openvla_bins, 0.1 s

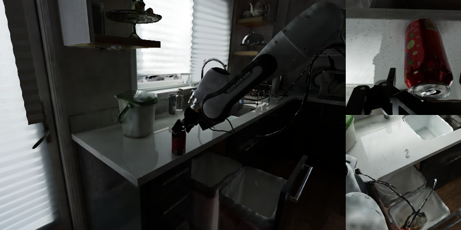R 33 88 879, -39 72 58, -68 20 -71, 85. Camera 427, 1 -96 -28

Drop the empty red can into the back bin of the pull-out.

128 129 128 128 128 128 255
